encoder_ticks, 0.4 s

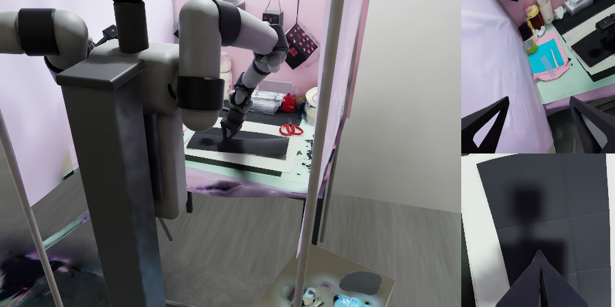R joints -70 18 -99 -62 45 15 -34, 471 -42 25, 3 34 -94, 100 -6 1, 0. L joints -127 108 -125 -141 64 35 11, 276 266 315, 78 2 -63, -30 -87 -40, 89. Camera -730 -434 720, 82 26 -52, 30 -95 0
1251,2252,917,1343,2564,2213,1660,0,601,3281,623,444,2776,2449,2177,89

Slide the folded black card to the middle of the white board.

1271,2241,917,1365,2555,2205,1664,0,601,3281,623,444,2776,2449,2177,89
